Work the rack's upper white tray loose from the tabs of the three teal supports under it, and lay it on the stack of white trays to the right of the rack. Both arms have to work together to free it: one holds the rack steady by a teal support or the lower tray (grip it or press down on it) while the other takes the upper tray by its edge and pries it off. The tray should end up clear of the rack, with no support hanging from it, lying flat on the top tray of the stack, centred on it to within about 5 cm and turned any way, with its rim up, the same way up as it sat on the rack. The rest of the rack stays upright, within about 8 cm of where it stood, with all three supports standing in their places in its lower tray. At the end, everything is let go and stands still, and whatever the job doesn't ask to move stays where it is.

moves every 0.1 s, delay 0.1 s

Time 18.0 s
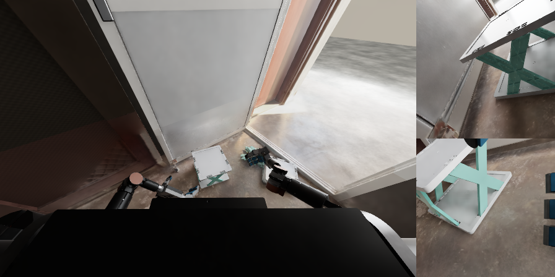C549 R571695367408537485467408479074e622629266 L451703331517515597594527479144e398638250 E500548

R463511483487490517493 L523503510
R466508483488490516493 L517501510
R474505485490492513494 L511500507
R480501489492495511500 L507500505
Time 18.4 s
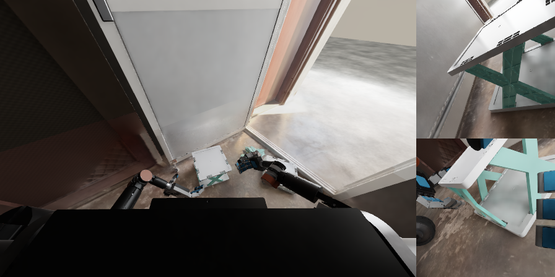C549 R557699358407510465492401494060e617626272 L459704335519514597594527478144e403636255 E500548

R486501492495496507500 L503501503
R491498496497498505500 Le493501503
R496499498498499503500 Le492501503
hold
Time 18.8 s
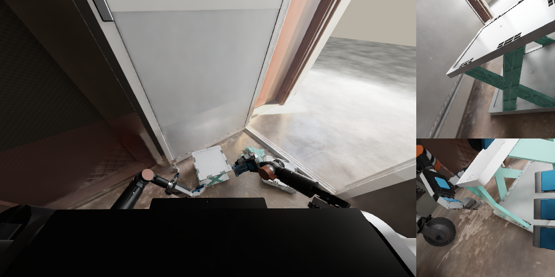C549 R552700356408500461500400500058e614624276 L459704336519514597594527478144e402635256 E500548

hold
hold
hold
hold
